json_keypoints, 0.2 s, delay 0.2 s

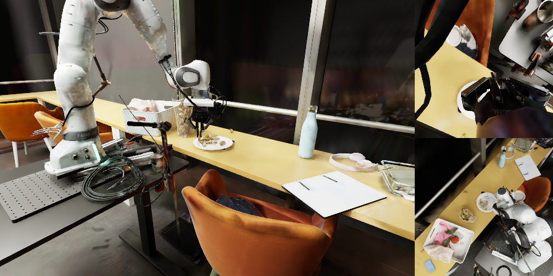R 432 -253 114, -14 -7 -99, -57 82 2, 12. Camera -306 -961 466, 70 62 -34, 66 -75 -1
{"arm": {"points": [449.2, -244.8, 233.0, 441.5, -266.3, 114.1, 423.3, -239.8, 114.8]}}

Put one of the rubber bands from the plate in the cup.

{"arm": {"points": [370.5, -194.2, 238.2, 301.6, -245.5, 153.7, 291.1, -228.0, 154.2]}}
